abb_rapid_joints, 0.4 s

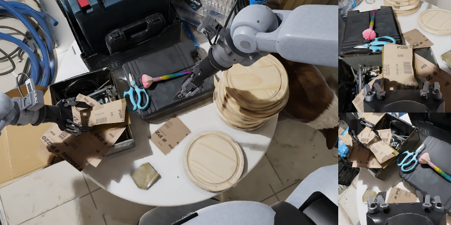R joints -101 -35 55 111 115 -40 -19, 420 -166 235, 13 50 -86, 59 -73 -34, 68. L joints 138 56 -65 -72 -69 -19 51, 505 102 114, -14 -65 -74, -98 21 0, 72. Camera 129 13 1021, 29 -15 -94, -44 -90 0
T_ROB_R: MoveAbsJ [-101.1,-34.6,54.8,111.4,115.4,-39.9,-18.8], vmax, fine, tool0;
T_ROB_R: g_MoveTo 68.3;
T_ROB_L: MoveAbsJ [138.2,56.0,-65.3,-72.1,-69.2,-18.9,51.1], vmax, fine, tool0;
T_ROB_L: g_MoveTo 71.9;

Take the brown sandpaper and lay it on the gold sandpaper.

T_ROB_R: MoveAbsJ [-97.6,-39.3,49.0,112.1,121.0,-36.9,-18.4], vmax, fine, tool0;
T_ROB_R: g_MoveTo 67.5;
T_ROB_L: MoveAbsJ [139.5,56.1,-65.2,-70.9,-68.8,-19.9,51.1], vmax, fine, tool0;
T_ROB_L: g_MoveTo 30.4;
